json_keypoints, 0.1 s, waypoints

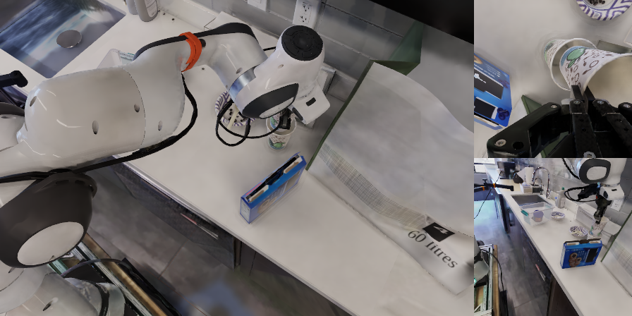R 664 -77 218, 23 12 -97, 83 50 26, 6. Camera 201 -308 949, 35 29 -89, 66 -75 1
{"arm": {"points": [636.6, -90.9, 333.5, 653.1, -83.2, 214.2, 674.8, -70.2, 220.9]}}

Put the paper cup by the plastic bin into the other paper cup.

{"arm": {"points": [633.4, -92.3, 290.5, 652.3, -84.6, 171.6, 673.9, -71.6, 178.7]}}
